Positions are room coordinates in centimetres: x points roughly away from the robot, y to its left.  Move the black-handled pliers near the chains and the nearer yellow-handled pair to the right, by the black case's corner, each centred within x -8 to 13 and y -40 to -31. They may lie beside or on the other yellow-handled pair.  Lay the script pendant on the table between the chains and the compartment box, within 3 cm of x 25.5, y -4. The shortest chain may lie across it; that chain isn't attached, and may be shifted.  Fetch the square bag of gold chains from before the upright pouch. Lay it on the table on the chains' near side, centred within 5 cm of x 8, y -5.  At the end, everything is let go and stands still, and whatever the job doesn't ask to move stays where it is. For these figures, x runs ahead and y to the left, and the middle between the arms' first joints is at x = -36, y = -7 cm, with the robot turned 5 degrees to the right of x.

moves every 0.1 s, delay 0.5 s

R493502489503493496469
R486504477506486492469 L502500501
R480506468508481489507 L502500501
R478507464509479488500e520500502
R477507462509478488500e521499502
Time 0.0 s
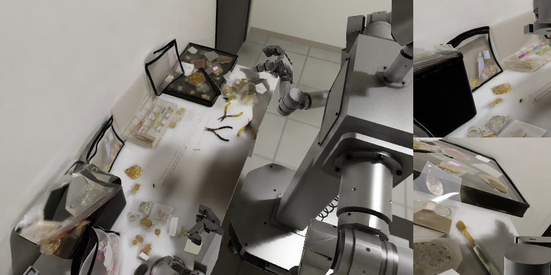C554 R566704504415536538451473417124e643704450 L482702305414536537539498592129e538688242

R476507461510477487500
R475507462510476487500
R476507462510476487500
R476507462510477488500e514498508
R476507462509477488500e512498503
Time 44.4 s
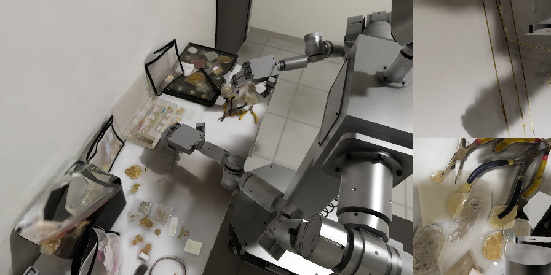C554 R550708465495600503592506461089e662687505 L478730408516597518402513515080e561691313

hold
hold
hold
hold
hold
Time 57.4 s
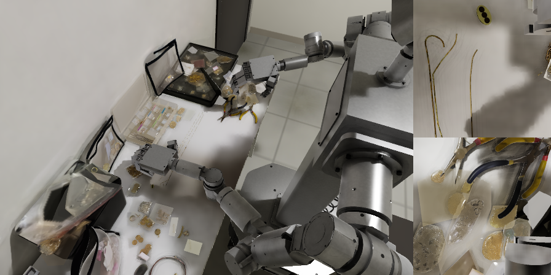C554 R550708465495600503592506461089e662687505 L453731383513598516401513501080e538691297

hold
hold
L502500504500495500500
L503500508500490500500
L504500510500489500500
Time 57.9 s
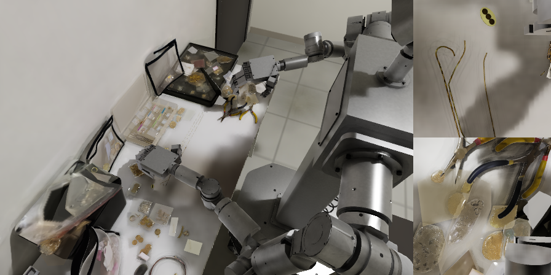C554 R550708465495600503592506461089e662687505 L455732382515598514402513513080e538693290

L504499511500490500500
L504499510500490500500
L504499510500489500500
L503499510500489500500
L502499511500490501500
L502499511500490501500
L502499510500490500500
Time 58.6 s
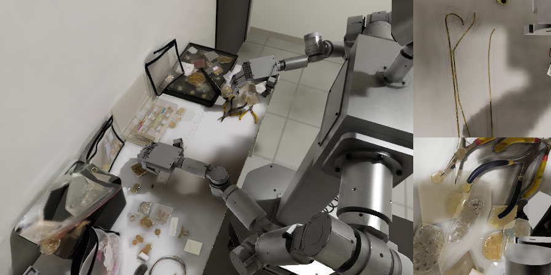C554 R550708465495600503592506461089e662687505 L457732386513598516401514496080e543692301

L501498506500494500500
hold
hold
hold
hold
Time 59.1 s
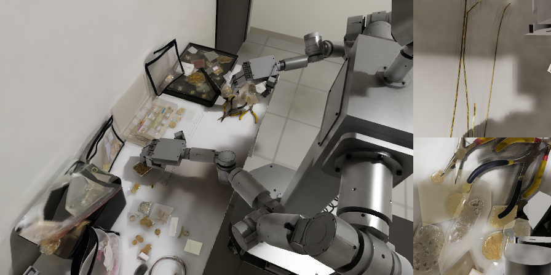C554 R550708465495600503592506461089e662687505 L459732392509598519404513477080e545686314

L500495500500500500527
L500491500500500500527
L498489499498504500511
L495487498495508501500
L490491496492512501500
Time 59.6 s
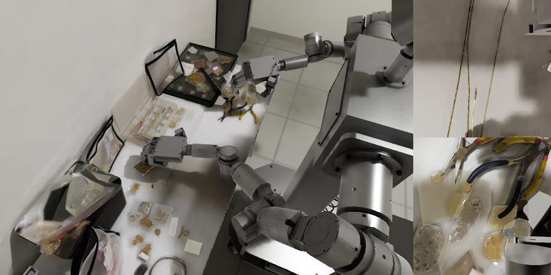C554 R550708465495600503592506461089e662687505 L460732393509598520404514474080e545683318

L487496494490515501500
L487498495490516502500
L487499496490517502500
L485499496490517502500
L485501497491517501500
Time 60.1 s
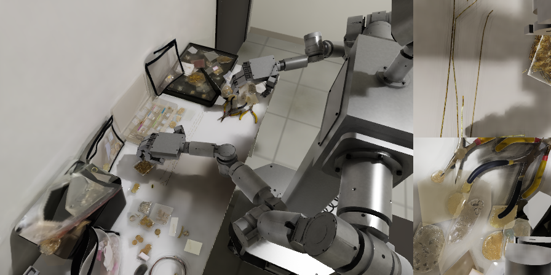C554 R550708465495600503592506461089e662687505 L458726392509599512402511481103e545685315

L481501499495518502500
L477501501498519503500
L477501501497519503500
L479503501496518503500
L486500499498509503500
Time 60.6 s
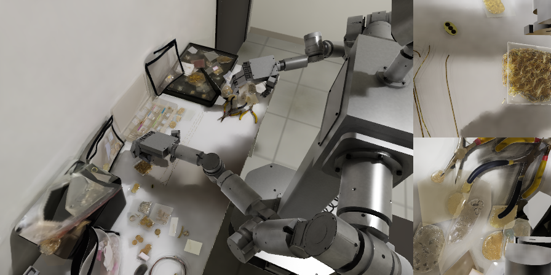C554 R550708465495600503592506461089e662687505 L450727389505599487401506511103e539687308

L495498499
hold
hold
hold
L497506495500502499495
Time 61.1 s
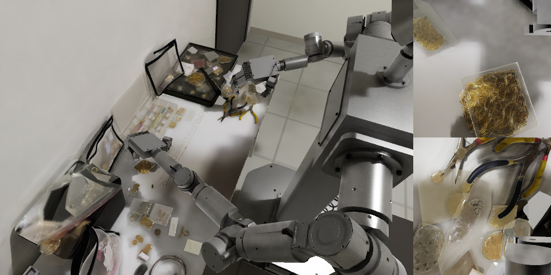C554 R550708465495600503592506461089e662687505 L439727389494598481409503542103e522680299

L495512489500504499495
L494511488500504500489
L493510487500504500489
L496510491500502500489
L498509496500500500495
L499508499500500500489
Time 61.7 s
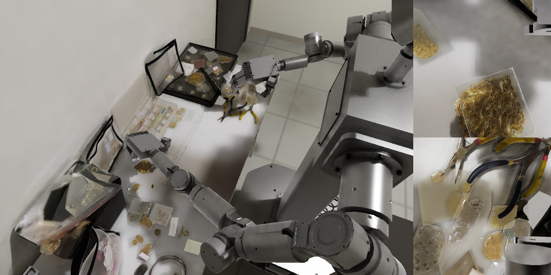C554 R550708465495600503592506461089e662687505 L438728388493598481411503545102e521679299

L501507501501500500489
L501506500500500499495
L500504500500500499492
L500504500
L501505500
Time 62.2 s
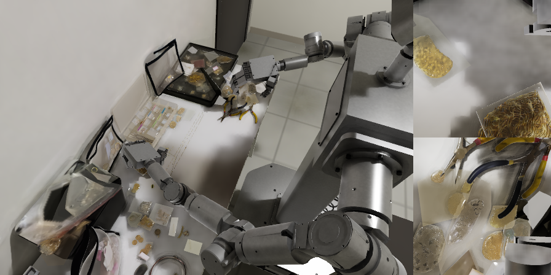C554 R550708465495600503592506461089e662687505 L435733383492598481413502548072e521680298

L501505500
L501504500
L502503499
L502503499
L501503499
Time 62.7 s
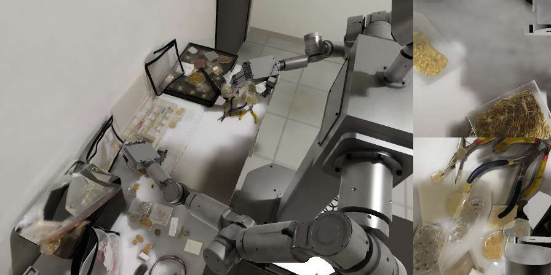C554 R550708465495600503592506461089e662687505 L435735383491598482413501549057e522679301

L502503500
L502503499
L501503499
L501503499
L502502500
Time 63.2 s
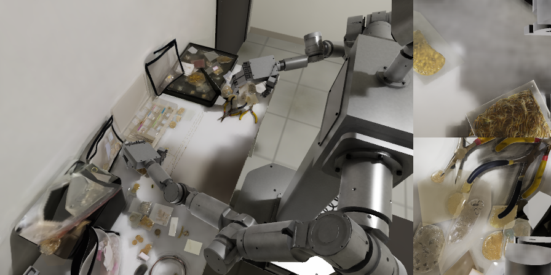C554 R550708465495600503592506461089e662687505 L434735384491598482413501549056e522679301

L501503499
L501503499
L502502499
L502503499
L502503500
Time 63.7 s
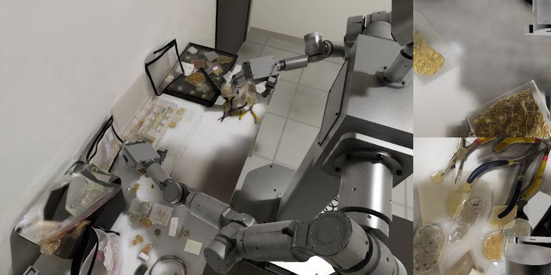C554 R550708465495600503592506461089e662687505 L434735384491598482413501549056e522679302

L502503500
L501502499501500501495
L501502499502500503495
L502503499502500502489
L502504499501500501489
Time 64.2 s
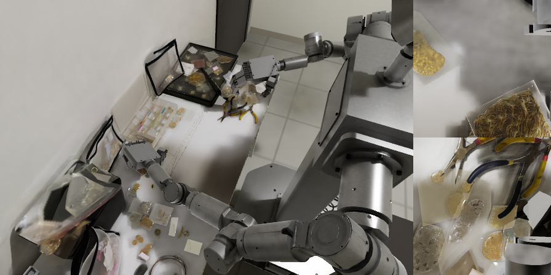C554 R550708465495600503592506461089e662687505 L434735384491598482413501549056e523680302

L501503499500500501496
L501502500
L503500499
L502491499
L501483499
L499477498
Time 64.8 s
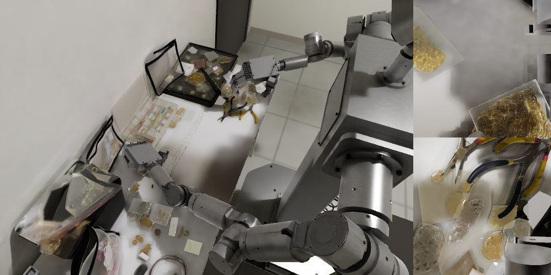C554 R550708465495600503592506461089e662687505 L435735384487598485413496549041e525682302

L500486499
L498497498
hold
hold
hold
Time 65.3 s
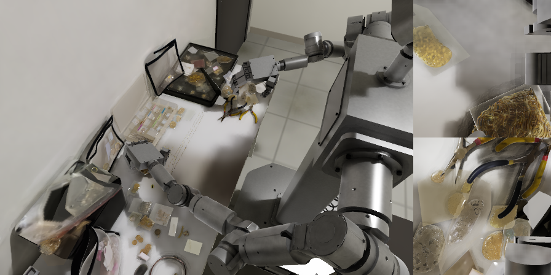C554 R550708465495600503592506461089e662687505 L437732383490598485413498549037e525683298

hold
L509498502
L518496504500498500500
L526496504
L533497505500498500500
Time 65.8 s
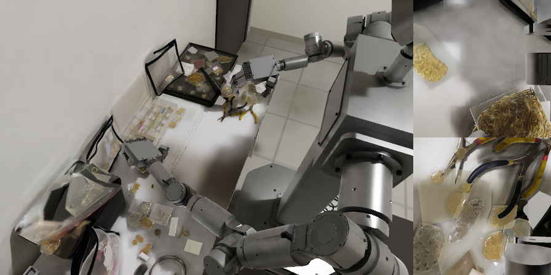C554 R550708465495600503592506461089e662687505 L436729383488598484413497549036e523682295

L540500505500496500505
L546501507500496499500
L552503507499496499500
L556503509500496500500
L555503510500496500500
L555504509499496499500
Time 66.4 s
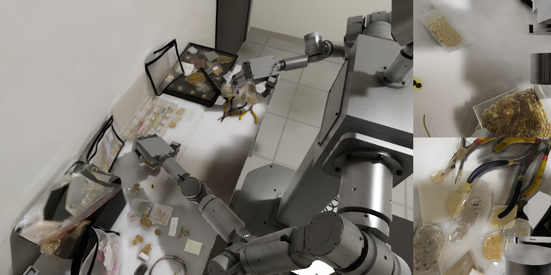C554 R550708465495600503592506461089e662687505 L448727385488598484411497545036e528687290

L549504508500496499500e553510514
L543506507500497500500e552506513
L535511505
L527513504
L518512503
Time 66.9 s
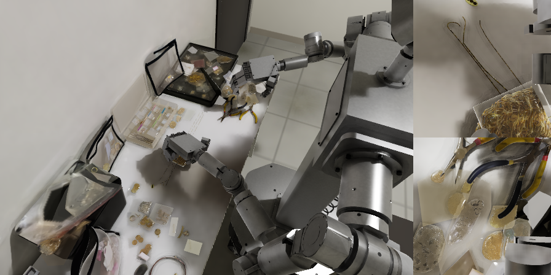C554 R550708465495600503592506461089e662687505 L477728390490598482408498538036e547696291

L512511501
L505506500
hold
hold
hold
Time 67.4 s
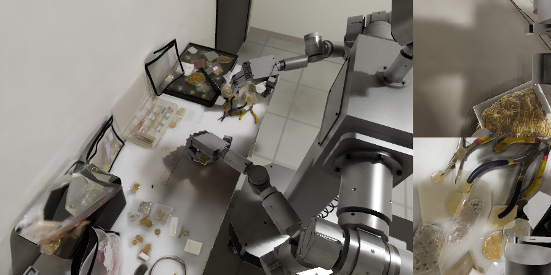C554 R550708465495600503592506461089e662687505 L496733393491598482406498535036e565699294

L500499500500499500540
L500497500500499500540
L500494500500500500524
L501492500501500500514
L501487500501500499506
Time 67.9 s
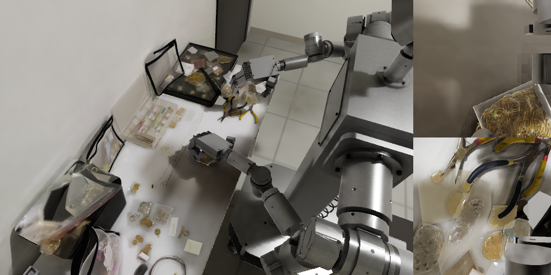C554 R550708465495600503592506461089e662687505 L499734394491598482407498535036e566699294

L500481500
L497476494
L493473486
L491471482
L490470481e485502491
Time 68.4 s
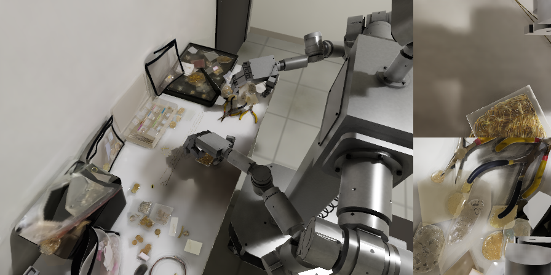C554 R550708465495600503592506461089e662687505 L498731393490598481406497535078e566699294

L491474485e486501493
L493478487
L497489493
L500498499
hold
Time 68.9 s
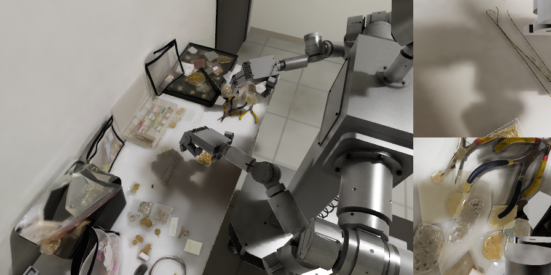C554 R550708465495600503592506461089e662687505 L495717387491598482406498535079e566699293

hold
hold
hold
hold
hold
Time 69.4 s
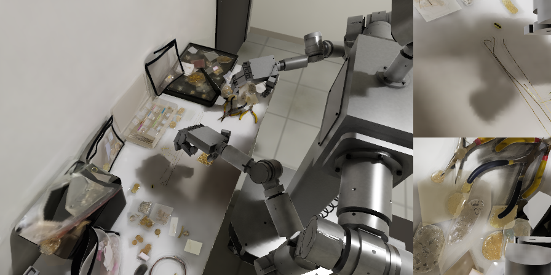C554 R550708465495600503592506461089e662687505 L492709383490598483406497535079e561699290

hold
hold
hold
hold
hold
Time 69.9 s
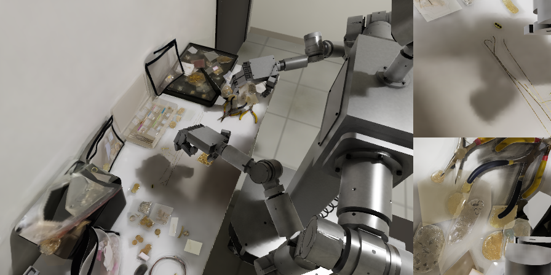C554 R550708465495600503592506461089e662687505 L492709383491598483406497534079e561699290

hold
hold
hold
hold
hold
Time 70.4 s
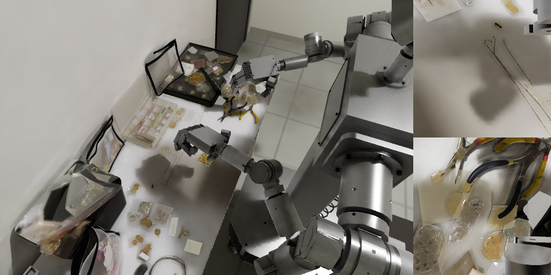C554 R550708465495600503592506461089e662687505 L492709382491598483406497534079e561699290

done
